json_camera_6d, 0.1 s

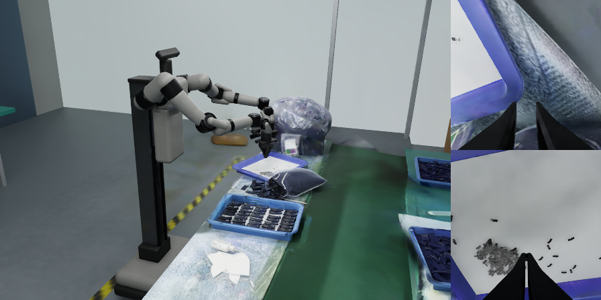R 214 32 2111, 1 94 35, 80 -22 56, 2. L 251 -35 2317, 0 94 35, -40 -32 86, 18. Camera 836, 0 -94 -34
{"right": {"position": [0.214, 0.032, 2.111], "rotation": [-0.601, -0.271, 0.752, 0.799, -0.216, 0.561], "gripper": 0.002}, "left": {"position": [0.251, -0.035, 2.317], "rotation": [-0.917, 0.136, -0.376, -0.400, -0.318, 0.860], "gripper": 0.018}}

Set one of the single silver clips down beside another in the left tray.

{"right": {"position": [0.195, 0.035, 2.053], "rotation": [-0.644, -0.248, 0.724, 0.765, -0.222, 0.605], "gripper": 0.001}, "left": {"position": [0.251, -0.035, 2.316], "rotation": [-0.916, 0.136, -0.377, -0.401, -0.317, 0.860], "gripper": 0.019}}
